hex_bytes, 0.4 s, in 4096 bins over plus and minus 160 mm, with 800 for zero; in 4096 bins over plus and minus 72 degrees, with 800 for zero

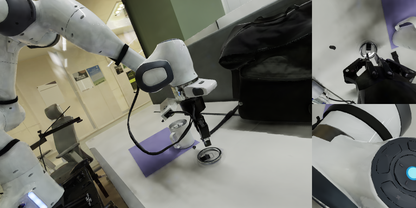R 64 289 506, 0 100 1, 2 -1 100, 29. Camera 352, -9 20 98, 92 39 0

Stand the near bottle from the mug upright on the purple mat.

8E6A0F6367F37EAADEAA2
